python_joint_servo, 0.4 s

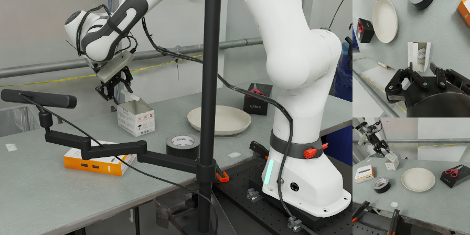R joints 17 40 7 -90 -35 115 38, 641 160 140, 3 -48 -88, -8 87 -48, 60. Camera -486 691 601, 76 -51 -41, -56 -83 0
arm.servo_j([0.295, 0.698, 0.130, -1.571, -0.615, 2.010, 0.665])
arm.gripper.move(0.060)

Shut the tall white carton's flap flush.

arm.servo_j([0.183, 0.715, 0.204, -1.631, -0.500, 2.201, 0.608])
arm.gripper.move(0.062)
